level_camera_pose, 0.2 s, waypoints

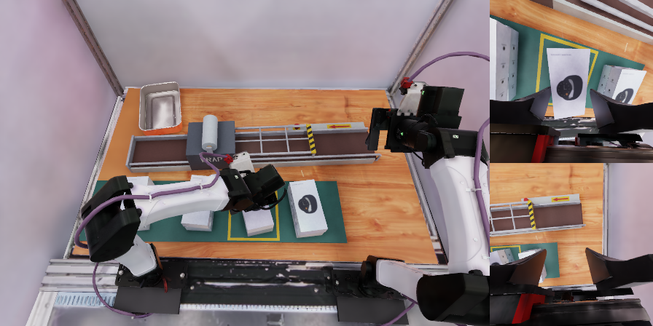R 359 598 416, 2 70 71, 100 0 -3, 86. L 14 769 321, 8 85 52, 95 -22 21, 86. Camera 855, -2 86 51, 100 2 0
R590649354502570571600500497086 L503692330508585552595478521086

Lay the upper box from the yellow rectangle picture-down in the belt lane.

L501696330489587548598500522086
